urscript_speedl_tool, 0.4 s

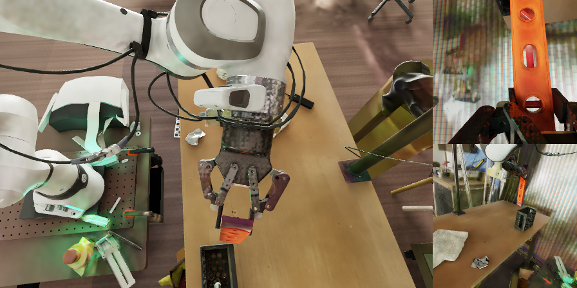R 25 380 51, -14 51 -85, 99 -1 -17, 43. Camera 825, -1 89 45, 100 1 0

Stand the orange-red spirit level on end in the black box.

speedl(in_tool([0.027, -0.024, 0.039, -0.19, -0.29, -0.07]), a=5)
rq_move(247)
